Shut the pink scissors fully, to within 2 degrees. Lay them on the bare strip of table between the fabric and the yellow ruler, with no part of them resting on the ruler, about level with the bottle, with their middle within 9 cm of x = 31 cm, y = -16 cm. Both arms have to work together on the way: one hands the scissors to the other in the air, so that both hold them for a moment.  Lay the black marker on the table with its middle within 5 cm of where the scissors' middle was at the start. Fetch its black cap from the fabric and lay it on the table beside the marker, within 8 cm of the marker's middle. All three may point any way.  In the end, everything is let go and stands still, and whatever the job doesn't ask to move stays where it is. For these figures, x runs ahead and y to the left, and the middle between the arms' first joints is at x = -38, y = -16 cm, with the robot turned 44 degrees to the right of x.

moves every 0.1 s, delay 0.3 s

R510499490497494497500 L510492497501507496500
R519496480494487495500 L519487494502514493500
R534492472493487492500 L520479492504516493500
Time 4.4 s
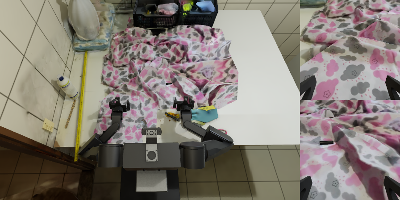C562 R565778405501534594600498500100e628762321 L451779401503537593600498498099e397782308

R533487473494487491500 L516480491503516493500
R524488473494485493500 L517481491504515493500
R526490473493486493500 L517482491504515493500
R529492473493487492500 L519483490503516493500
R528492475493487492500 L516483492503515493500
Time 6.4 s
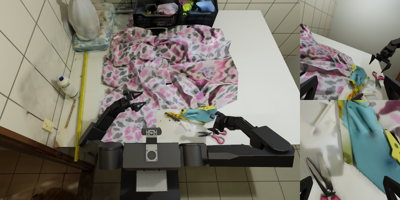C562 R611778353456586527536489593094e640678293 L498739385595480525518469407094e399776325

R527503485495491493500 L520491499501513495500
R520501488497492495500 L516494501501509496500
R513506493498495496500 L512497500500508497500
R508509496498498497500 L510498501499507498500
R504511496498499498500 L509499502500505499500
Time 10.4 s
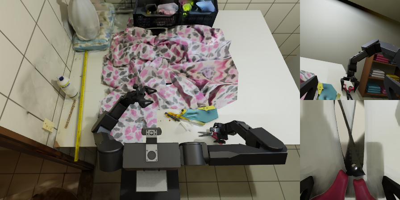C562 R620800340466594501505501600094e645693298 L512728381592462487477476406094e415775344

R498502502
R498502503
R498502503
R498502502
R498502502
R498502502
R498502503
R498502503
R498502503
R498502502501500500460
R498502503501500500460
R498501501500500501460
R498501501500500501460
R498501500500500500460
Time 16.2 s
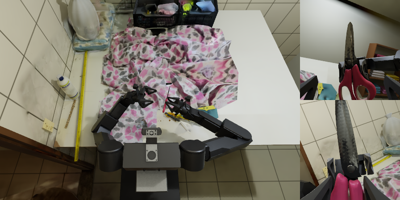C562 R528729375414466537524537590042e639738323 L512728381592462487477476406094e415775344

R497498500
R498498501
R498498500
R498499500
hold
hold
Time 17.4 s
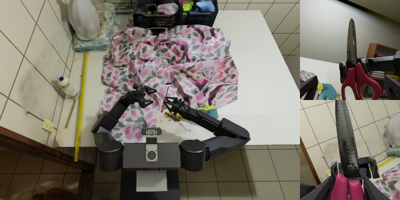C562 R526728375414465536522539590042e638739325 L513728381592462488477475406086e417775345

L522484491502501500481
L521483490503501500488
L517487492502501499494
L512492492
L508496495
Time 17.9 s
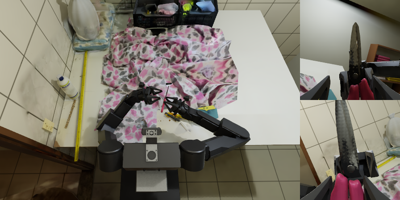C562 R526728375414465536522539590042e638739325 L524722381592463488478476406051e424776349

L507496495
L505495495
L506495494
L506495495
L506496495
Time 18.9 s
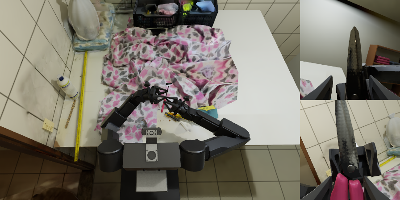C562 R526728375414465536522539590042e638739325 L530719379592462487476476406051e430775352

L500498497
L500499498
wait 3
L500500500500500501460
L500500500500500500460
L499500500501500500463
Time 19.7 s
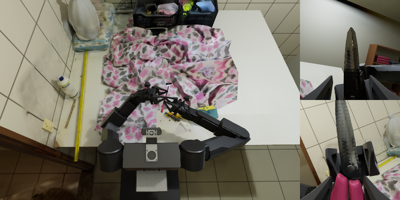C562 R526728375414465536522539590042e638739325 L530719379592462486476477406051e430775352

L500501501500500500479
L500501501500500500480
L500501501500500500480
hold
hold
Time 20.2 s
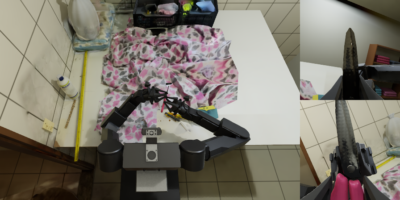C562 R526728375414465537522539590042e638739325 L530718378592462486476477406022e430775352

hold
hold
R500500500500500500519
R500500500500500500519
R500500500500500500518
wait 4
R509503498500500498500 L486501506498498503490
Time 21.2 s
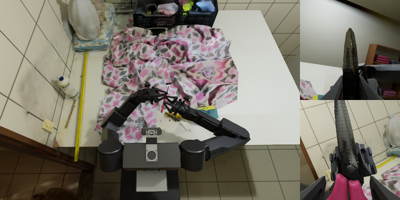C562 R526728375414465537522539590060e639738324 L530718378591462486476478406022e427774352

R519507495499500497500 L472502512497496506490
R528511497498502494500 L462502515498494507490
R522512501498503495500 L472498510500495504490
R515512504498503493500 L475499506499495504490
R510514502498501490500 L473504507497494507490
R513515502497502488500 L464509510497492509490
R513515504497502488500 L461511513496491509490
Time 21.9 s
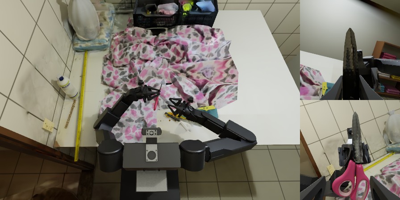C562 R533731372411470535522538590060e642732318 L520721384595471495485469406022e416771348

R510515502497501488500 L465512509495492509490
R509513503498502489500 L468511507496493509490
R510513503498502489500 L467511508496493509490
R509513501497501488500 L467511510496492509490
R509511501498501489500 L468512510496492509490
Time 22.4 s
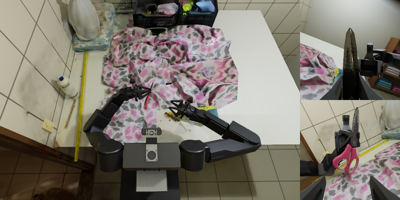C562 R536738372407489535529538588060e644727314 L503728390599488510505461408022e402766341

R508510501498501489500 L467511510496493509490
R508512501498501488500 L467511509495493509490
R507510500498501490500 L467511511495492508490
R507511499498501489500 L466512511496492509490
R506511497498500489500 L466513512495491509490
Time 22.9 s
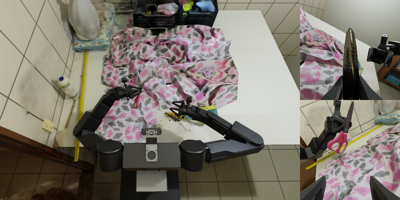C562 R538744373407509536537535586060e645724312 L488735396597506523523456413022e390759333

R506509496498499490500 L466512512495491509490
R506510496498499489500 L465513512495492509490
R506510498498500488500 L464514514495491509490
R505509497498500489500 L464513515495490509490
R505509496499500490500 L463513514495491510490
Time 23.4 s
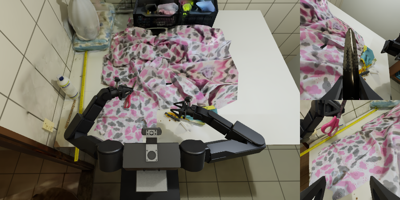C562 R541751373410527535543532585060e645722312 L473741400591524533541454421022e382753326

R505510496499499489500 L463514514496491510490
R505510496498499489500 L463513516496491509490
R505509497499500490500 L463513515495491510490
R504510496499499489500 L463513515495490510490
R503510496499498489500 L464511514496491509490
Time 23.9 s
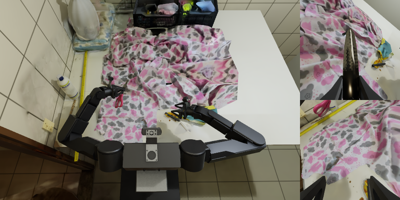C562 R543756373416544533548528583060e645721312 L459749405582540541556455431022e378747322

R502508497499498490500 L464514514496492510490
R500510497498499490500 L464514515495491510490
R500509497499499490500 L462514515495490510490
R500509496499498490500 L462514514496491510490
R501509496499498490500 L462514513495491509490
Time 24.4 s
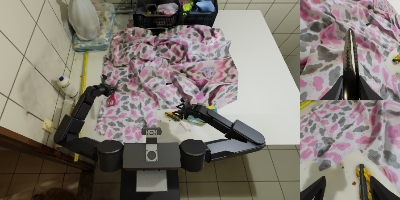C562 R547763373428562532554521581060e645721314 L441757412566558548574461445022e375743320

R501510497498498490500 L462514513495491509490
R501509497498498490500 L461514514495491510490
R501509498499498490500 L461514514495491510490
R501509497499498490500 L462514514496491509490
R499505497500498495500 L476508509497494505490
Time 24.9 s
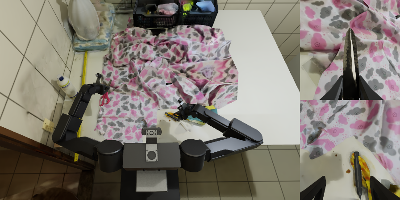C562 R549769372441576527557515581060e643723318 L425765418548572550586471458022e375740320

R499505497500498495500 L477509509497494505490
R503509498499499491500 L471511511496493508490
R501510498498498490500 L465515514495491509490
R498505498499498494500 L479510510497494505490
R500506499500499494500 L482510509497495504490
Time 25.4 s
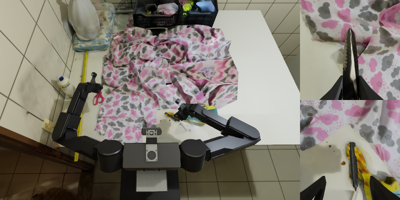C562 R551774372452584525558509581060e642724322 L410771422531581549594482470022e375738322

R503510499499499491500 L474512511496494507490
R500511497498498491500 L470513513496493507490
R499507499500499494500 L478510510497494505490
R498508501500499496500 L485512506497496504490
R498511501500499497500 L491513506498497503490
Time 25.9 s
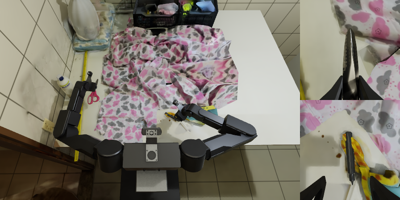C562 R552779371465591520558504581060e639727327 L397777427516587547598492482022e377738326

R497512502500499497500 L492513505499497502490
R500512502 L493511504499498502490
R501511503 L493509503
R503511503499501497500 L495508503499499501490
R502510503499501497500 L496507503499499501490
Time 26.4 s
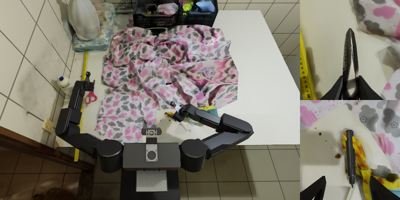C562 R550782371468593520556501583060e637729331 L391783429508589544599498487022e378738329

R501509503 L497507503499499501490
R502509503 L496506503
R503510502499501498500 L497504503499499501490
R503507502 L498502502
R502505502 L500499503
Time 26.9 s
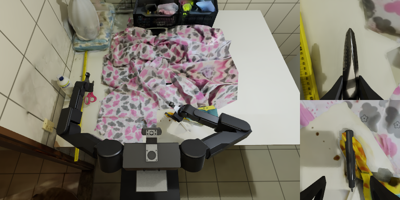C562 R550785372470593520556500583060e636730333 L389787429506590543599499489022e379739330

R503504502 L501498503
R503504502 L500498502
R503504502 L501499502
R503504502 L501499502
R502503501 L501499502
R501502501
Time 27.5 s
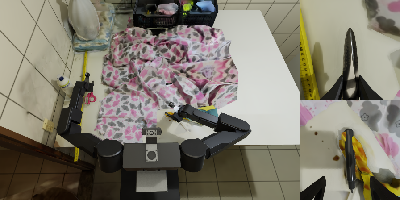C562 R550786372471594520556500583060e636731333 L388788429505590543599499489022e379739331

hold
hold
hold
hold
R497511501500498500500 L494508500
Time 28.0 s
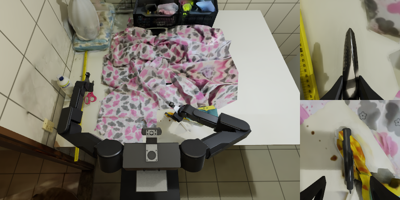C562 R550786373471594520557500582060e635732334 L389787430505590543599499489022e380739331

R495520503500496500500 L490515500
R495523502499497500500 L488520498
R498514503 L492516497
R498510502 L497517496
R496510502 L500517497
R496511501 L501517497
R497508502 L501515497
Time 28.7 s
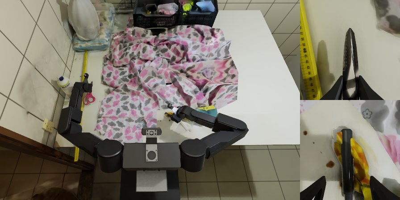C562 R549794374471594519554499584060e634735335 L385792431505590544599500490022e380740332

R499507503 L500513497
R498507502 L500513497
R498507501 L500513496
R498505501 L501512496
R499503502 L501510496
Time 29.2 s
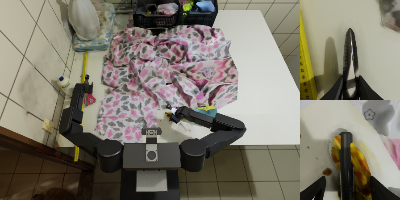C562 R547799375471594519554499584060e632737337 L385796431505590543599500490022e381741332

L501508497
L501506497
L501506497
L501505497
L501505497
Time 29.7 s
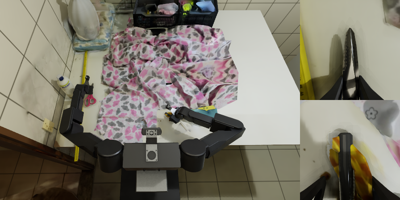C562 R547800375471594519554500584060e632738337 L385798431505590543599500490022e381742332

L501504498
hold
hold
hold
R500500500500499500460 L500501500500500500526
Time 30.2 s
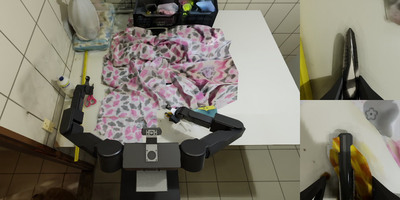C562 R547800375471594519554500584060e632738337 L385799430505590543599500490022e381742332

R500500500500499500460 L500500500500500500526
R500500500500500500460 L500500500500500500523
R500499500500500500475 L500500500500500500505
R500500500500500500481
R500499500500500500481
R500499500500500500481
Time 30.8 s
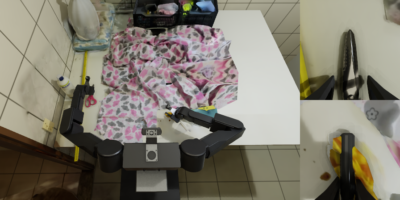C562 R547800375471594519554500584021e632737337 L385799430505590543599499490046e381742332

R499493500 L500494500
R499487500 L500488500
R502473497 L505469494
R505460496 L512451488
R507450498503499501490 L515438486504502500500
R511452497 L514439485504501500500
R505469496 L514452490504502500500
R502485497 L512463495504503500500
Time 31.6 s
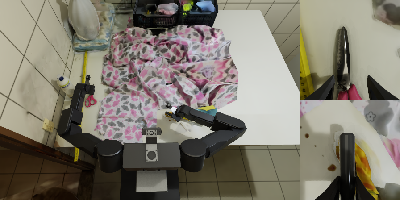C562 R549790374472595517554501584021e633734337 L388788425504592540600500491046e379740329

R500495496 L506475496
R500496496 L502480496
R500496496 L500480497e494484495
R500496496 L500482497e494483496
R501497497 L497484496
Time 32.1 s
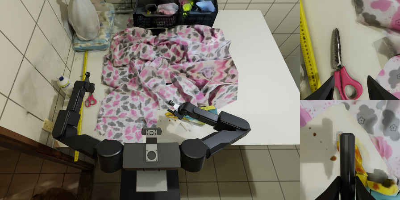C562 R550783374472594518554500584021e635729334 L393775422505591541599500489046e375735325

R502498499e501492500 L500489496
Re501492501 L502489497
L501487497
R499501499 L499490497
R499501499 L498492498e497490497
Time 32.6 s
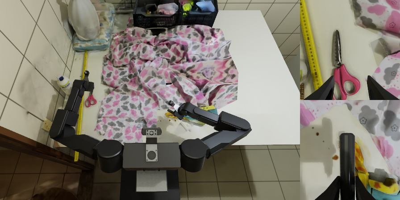C562 R550782374471594519553499585021e636728334 L394770421505590542599500489046e374732324

L498493498e497491497
R499501499 L497493498
L497495498
L498495499
L498496499
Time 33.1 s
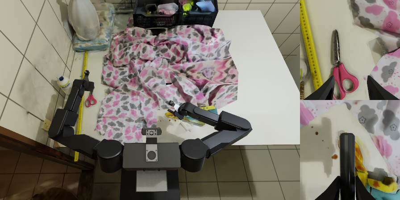C562 R550782373471594518553500585020e636727334 L394769420505591542599500489046e374730324

L499496500
hold
hold
hold
hold
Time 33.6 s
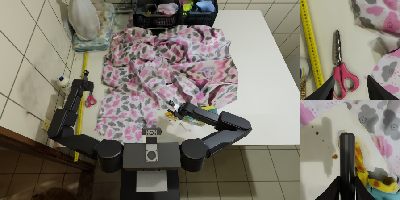C562 R550782373471594518553500585020e636727333 L394768420505590543599500489046e373730323

R514501494500498500490
R527501487500496500490
R542503485499499498490
R529503490
R526504490499500499490
R529505486499497500490
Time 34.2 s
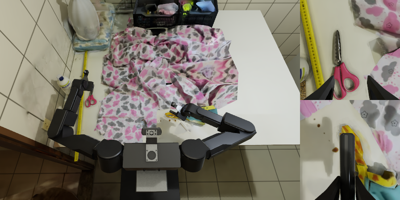C562 R558781370470594518548499587020e640723326 L394768420505590543599500489046e373729323

R543506484499499498490
R533506492
R531506494499501498490
R533506490499497499490
R547507488499500497490
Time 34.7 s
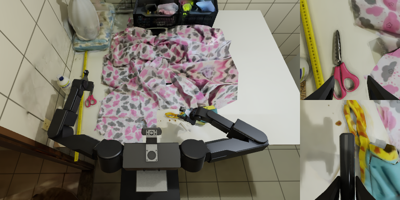C562 R570781363469594516544499590020e645715311 L394768420505590543599500489046e373729323

R537507495499503497490
R533506494499501497490
R534506489500497498490
R546506486500500497490
R537506492499503497490
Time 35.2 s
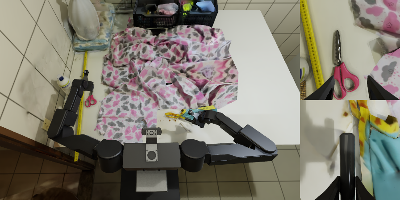C562 R580781358466593513536500593020e647708299 L394768420505590543599500489046e373729323

R534506492499501497490
R535505489499497498490
R547505485498500497490
R538505492499503496490
R535506491499502497490
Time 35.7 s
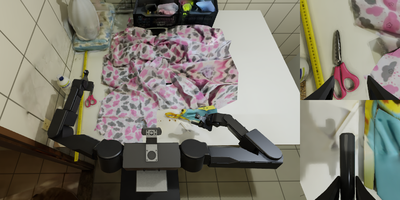C562 R594782351464593511529500596020e647703290 L394768420505590543599500489046e373729323

R536506487500497498490
R546507484499499497490
R536504491499502497490
R526514496499503497490
R519522497500501498490
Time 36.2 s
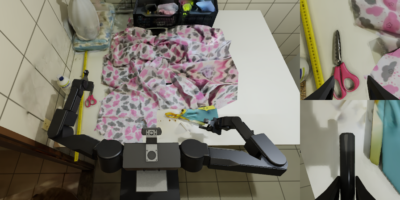C562 R609784345465593508523500597020e646699284 L394768420505590543599500489046e373729323

R519525494499500498490
R516521496
R511514499
R507513500
R506514500
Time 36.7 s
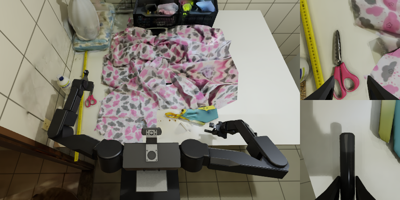C562 R617791342466594509523499597020e646698283 L394768420505590543599500489046e373729323

R506516498
R506514498
R506512499
R506512499
R506512499
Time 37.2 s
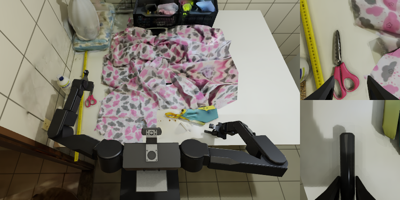C562 R617796342466593509524499597020e646700285 L394768420505590543599500489046e373729323

R506511498
R506509499
R506507499
R506506499
R506505499
